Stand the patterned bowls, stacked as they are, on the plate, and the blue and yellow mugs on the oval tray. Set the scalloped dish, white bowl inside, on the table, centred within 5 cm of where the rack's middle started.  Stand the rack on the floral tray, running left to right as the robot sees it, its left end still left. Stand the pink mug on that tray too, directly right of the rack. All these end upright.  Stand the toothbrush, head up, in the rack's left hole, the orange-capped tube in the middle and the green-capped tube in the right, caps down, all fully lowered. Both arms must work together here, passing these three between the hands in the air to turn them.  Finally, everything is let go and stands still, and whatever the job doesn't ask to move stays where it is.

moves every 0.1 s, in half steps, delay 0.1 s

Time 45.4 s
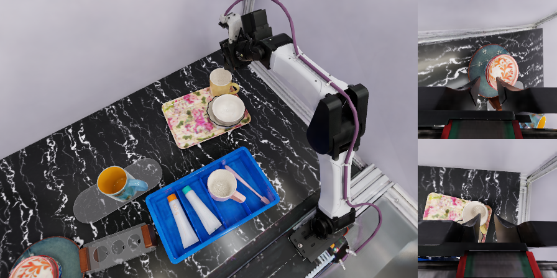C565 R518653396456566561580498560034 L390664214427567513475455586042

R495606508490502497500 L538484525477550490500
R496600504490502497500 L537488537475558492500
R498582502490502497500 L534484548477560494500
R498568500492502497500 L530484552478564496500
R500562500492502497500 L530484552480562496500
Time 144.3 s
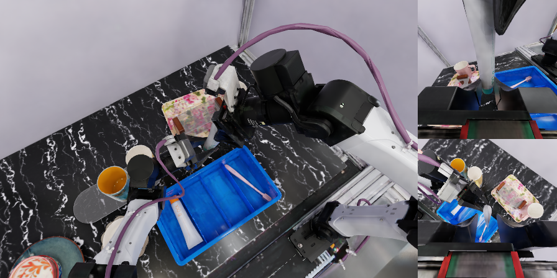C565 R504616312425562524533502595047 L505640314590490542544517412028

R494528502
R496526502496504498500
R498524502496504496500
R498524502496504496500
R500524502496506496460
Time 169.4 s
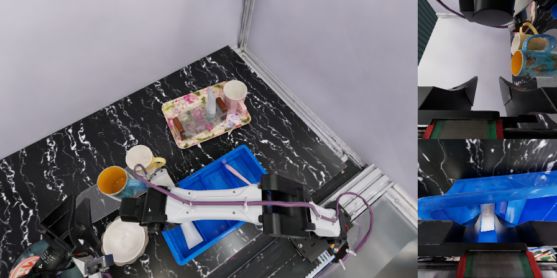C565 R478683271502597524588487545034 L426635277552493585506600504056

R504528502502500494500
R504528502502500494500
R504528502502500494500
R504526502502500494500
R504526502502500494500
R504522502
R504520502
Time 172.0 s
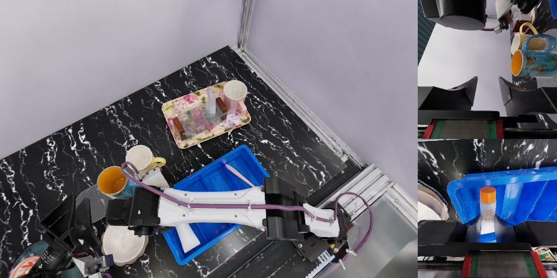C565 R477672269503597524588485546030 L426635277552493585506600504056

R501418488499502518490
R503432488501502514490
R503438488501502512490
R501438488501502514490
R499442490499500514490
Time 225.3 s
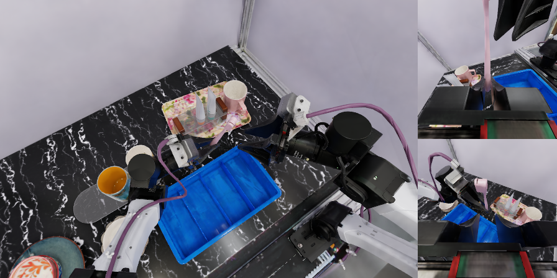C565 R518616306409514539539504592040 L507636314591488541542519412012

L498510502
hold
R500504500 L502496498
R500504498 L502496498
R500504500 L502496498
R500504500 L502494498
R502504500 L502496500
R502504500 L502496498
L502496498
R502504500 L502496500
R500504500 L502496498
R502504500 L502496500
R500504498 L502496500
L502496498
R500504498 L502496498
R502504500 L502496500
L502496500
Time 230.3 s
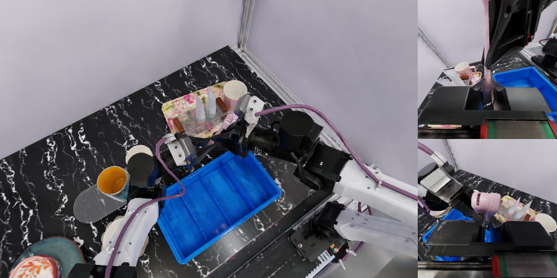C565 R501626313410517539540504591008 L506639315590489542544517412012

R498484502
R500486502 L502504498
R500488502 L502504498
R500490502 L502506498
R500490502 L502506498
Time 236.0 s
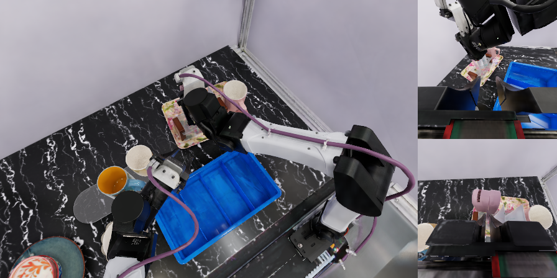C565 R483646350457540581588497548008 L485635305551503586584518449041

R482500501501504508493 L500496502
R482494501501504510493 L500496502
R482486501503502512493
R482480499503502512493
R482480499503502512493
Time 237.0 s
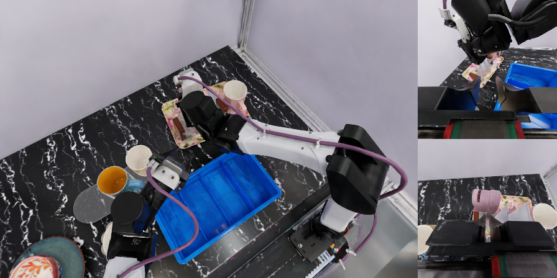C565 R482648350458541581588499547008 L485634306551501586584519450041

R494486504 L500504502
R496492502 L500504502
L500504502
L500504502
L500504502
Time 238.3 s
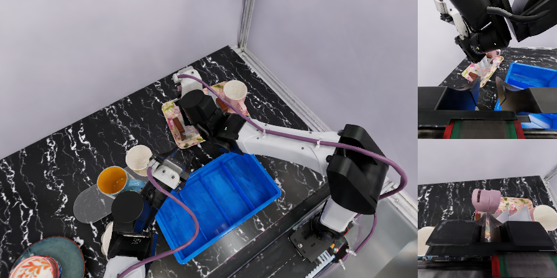C565 R480646350457538582589500547008 L485635306551502586584519449041

R510538505
R512550503
R516564501
R514556499496500494493
R514552499
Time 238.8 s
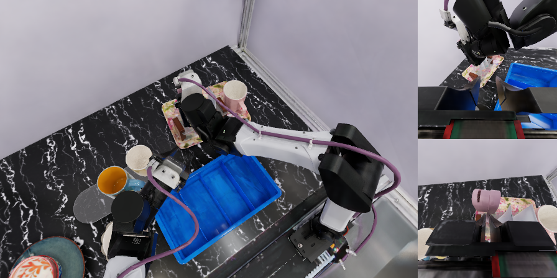C565 R480650351456537582589501547008 L485635306551502586584519450041

R514544501
R516544501
R516544499
R516544499
R516540499
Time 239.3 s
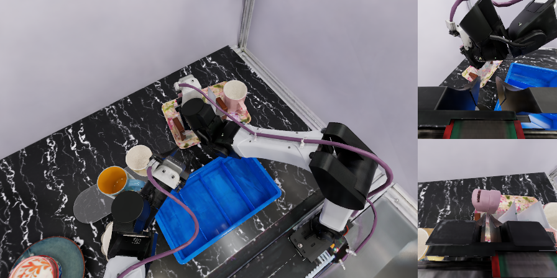C565 R479654351456537582589501547008 L485635306551502586584519450041

R518542499
R518546499
R518542499
R516536499
R516530497
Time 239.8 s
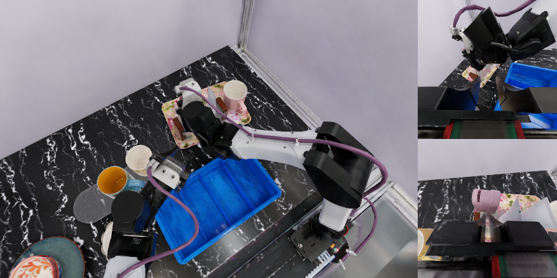C565 R479657351456537582589501546008 L485635306551502586584519450041

R516526497
R518526499
R520528498496500494493
R516526497
R508514497
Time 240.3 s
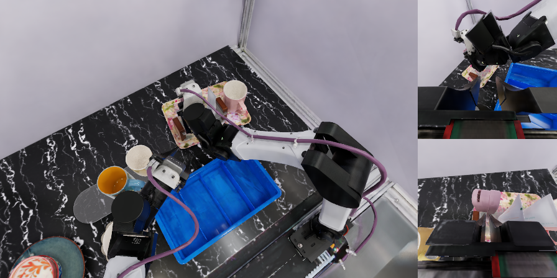C565 R480660350457538582589501546008 L485635306551502586584519450041

R504504500
hold
hold
hold
hold
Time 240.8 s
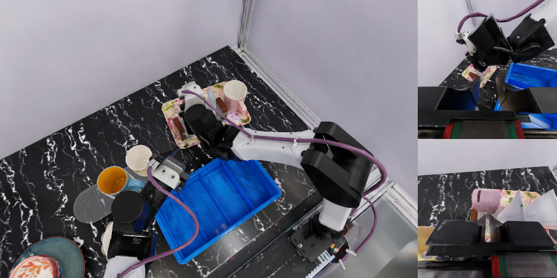C565 R481661350457539581588500547008 L485635306551502586584519449041

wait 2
R500500502
R502500504
R504504502
R506508502
R504510502
R500510502
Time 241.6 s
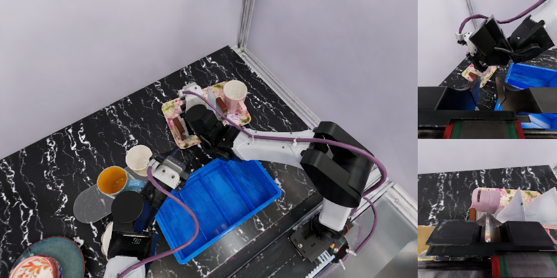C565 R482662350457540581588500547008 L485635306551502586584519449041

R498510502
R498514502
R498520502
R498522502
R500518500
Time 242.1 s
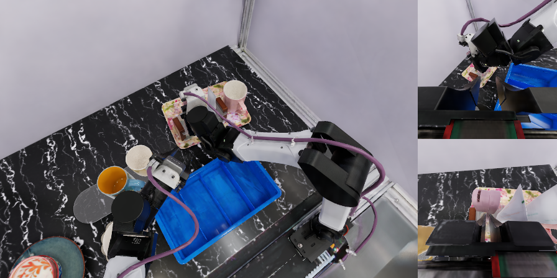C565 R482663350457539581588501547008 L485635306551502586584519449041

R500516500
R500512500
R500512500
R500512500
R500512500
R502512500
R502510498
R502510498
R500500500500500500493
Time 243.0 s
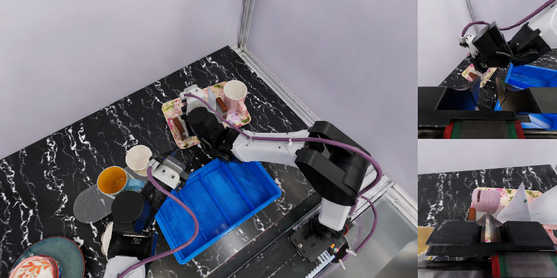C565 R482664350456538581588501547008 L485635306551502586584519449041

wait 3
R500500500500500500523 L487496491
R500500500500500500523 L475492482
R511494481500500500520 L455486467
R521480460 L436478455
R532464439 L436476449
R540444425 L450478452
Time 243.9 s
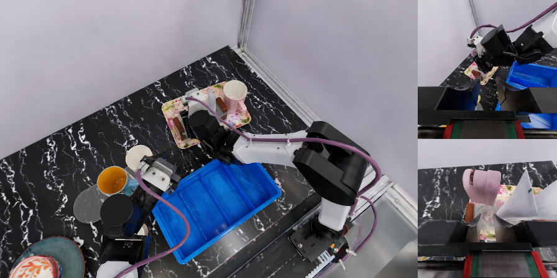C565 R484667348457540581588500547030 L479633304549502587585519451041

R527442438502502506500 L475494462498506500500
R520424452505504508500 L490510471494506500500
R520420466503506508500 L496516476494506500500
R526426468502508504500 L498514480494504500500
R524432468500506504500 L497510480
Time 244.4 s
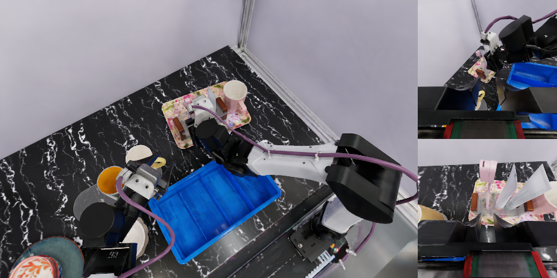C565 R488660338455540580587499549030 L475630301550501586585519450041

R520446472500506504500 L495510482
R518456477500506502500 L495508482
R517460481500506502500 L495504484
R515458483 L495500490
R513454485502504506500 L500500496
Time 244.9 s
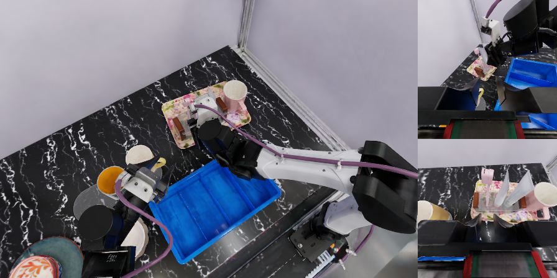C565 R491654335456540580587499548030 L474631299551502586584518449041

R511450487502504506500
R509448487503504508500 L500504500
R509450487502504506500
R505454490503506508500
R503456492505506508500
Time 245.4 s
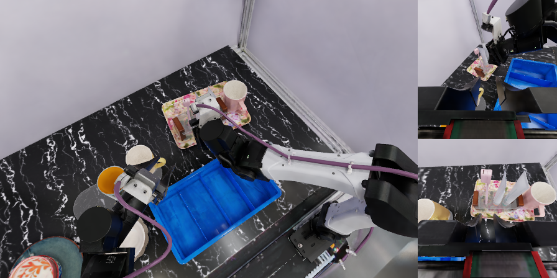C565 R492652333456541580587498549030 L474631298551502586584518449041

R502456494505506510500
R500456496505504510500
R500456496505504510500
R500456496505504510500
R500458498505504510500
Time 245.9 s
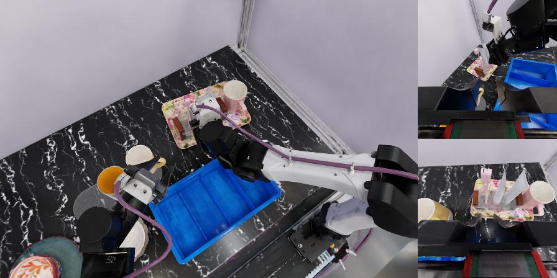C565 R493652332457541580588498548030 L474631298551502586584518449041

R498468500503504508500
R498482502
R496494502
hold
hold
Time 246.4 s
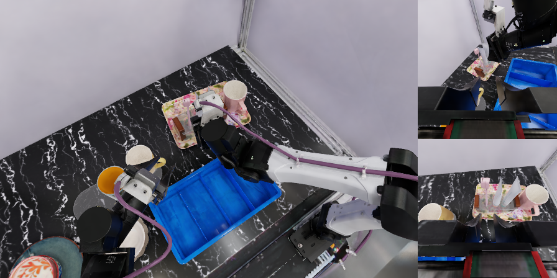C565 R493647332457538582589501546030 L474631298551502586584518449041

hold
hold
R498504500
R498504500
R498504500
R498504500
R498504500
R498504500
R498504500
R500504500
R500506500
R500504500
R500504500
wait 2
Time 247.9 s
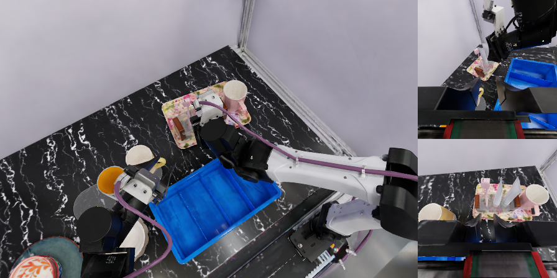C565 R492647332457538582589501546030 L474631298551502586584518449041

hold
hold
hold
hold
hold
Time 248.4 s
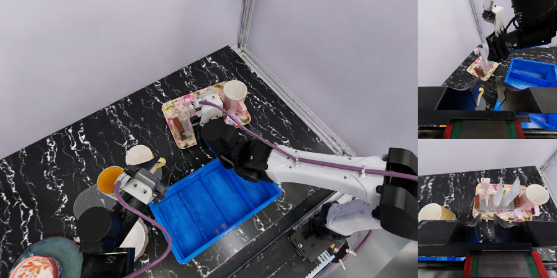C565 R492647332457538582589501546030 L474631298551502586584518449041

hold
hold
hold
hold
hold
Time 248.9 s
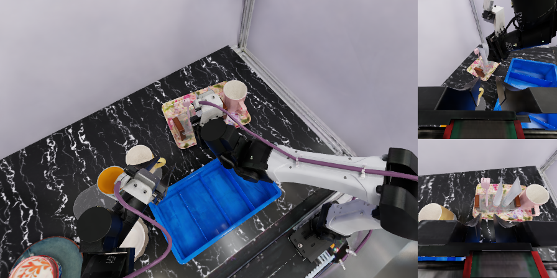C565 R492647332457538582589501546030 L474631298551502586584518449041

done
